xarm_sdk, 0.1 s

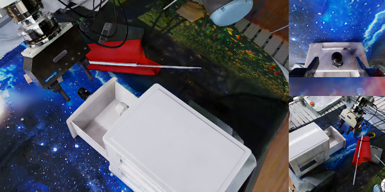R 544 -26 91, 3 59 -80, -100 6 1, 72. Camera 775 327 754, -41 -28 -87, -61 79 4
arm.set_servo_cartesian([544.5, -26.0, 91.1, 179.4, 36.4, -94.0])
arm.set_gripper_position(566)

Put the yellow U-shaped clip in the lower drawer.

arm.set_servo_cartesian([544.5, -27.0, 95.0, 179.4, 35.4, -94.2])
arm.set_gripper_position(564)
